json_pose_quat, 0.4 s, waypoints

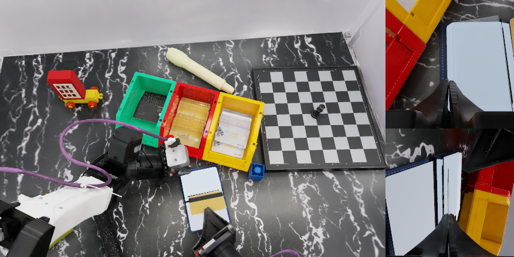R 223 -42 44, 74 55 -40, 43 7 90, 0. L 338 -3 29, 9 -91 -41, -99 -11 2, 0. Camera 133 -8 753, 40 -2 -91, -7 -100 -1
{"right": {"position": [0.223, -0.042, 0.044], "rotation": [0.197, 0.448, 0.705, 0.513], "gripper": 0.000}, "left": {"position": [0.338, -0.003, 0.029], "rotation": [0.367, 0.631, -0.556, 0.398], "gripper": 0.000}}

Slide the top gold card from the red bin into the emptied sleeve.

{"right": {"position": [0.230, -0.040, 0.041], "rotation": [0.191, 0.442, 0.707, 0.518]}, "left": {"position": [0.334, 0.000, 0.022], "rotation": [0.368, 0.642, -0.551, 0.386]}}
